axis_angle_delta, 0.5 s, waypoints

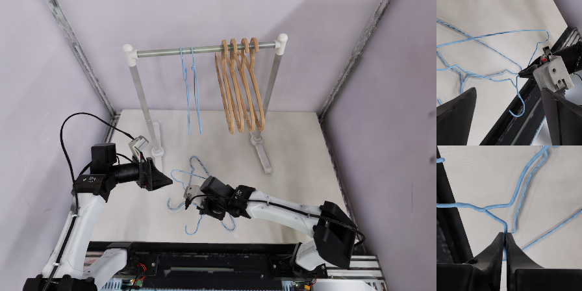R 168 17 111, 15 52 -84, 98 -20 5, 3. L 234 172 264, 42 -82 -38, -59 -57 58, 74. Camera -116 -4 958, 57 0 -82, 1 -100 1

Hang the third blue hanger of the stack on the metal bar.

right position: -4.0 -4.7 2.9; rotation: 0.02 0.13 0.99 28.7; gripper: 0.0
left position: -4.0 1.1 -4.4; rotation: 0.64 -0.41 -0.65 26.3; gripper: 7.5
